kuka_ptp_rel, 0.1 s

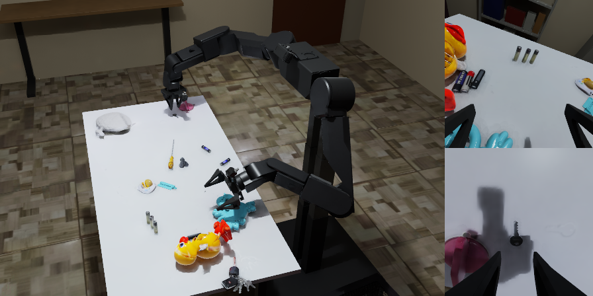R joints -63 65 73 -78 28 79 -18, 395 -490 52, 0 0 -100, 96 27 0, 36. L joints 9 -33 -35 118 44 52 -20, 446 232 92, 94 1 -34, 12 -95 30, 99. Camera 857 1492 1202, -27 -78 -56, -94 33 0

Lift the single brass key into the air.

R: PTP_REL {A1 0.53, A2 -0.14, A3 0.09, A4 0.61, A5 -0.03, A6 -1.20, A7 0.19}
R: GRIP(35.9)
